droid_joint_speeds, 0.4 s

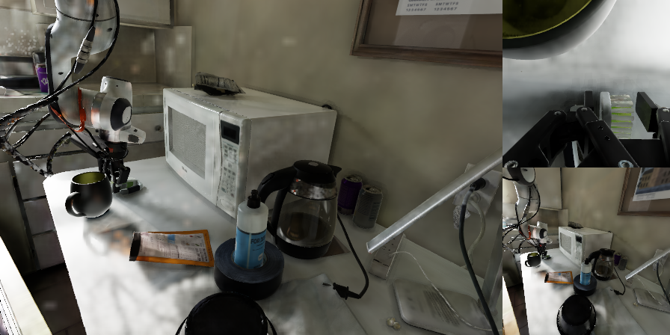R joints 14 35 24 -124 -16 155 39, 405 371 25, -10 10 -99, -14 98 11, 47. Camera 68 -510 473, 70 60 -38, 67 -73 8

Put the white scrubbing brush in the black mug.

[-0.02, 0.00, 0.02, 0.00, 0.01, 0.00, -0.02, 0.93]
